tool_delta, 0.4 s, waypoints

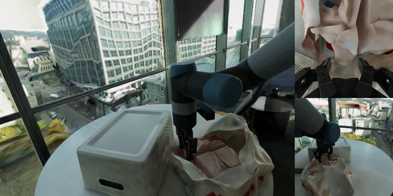R 93 374 451, 0 100 0, 15 0 -99, 55. Camera 491, -4 34 94, 99 11 0

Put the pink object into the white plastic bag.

R497511377501499500530
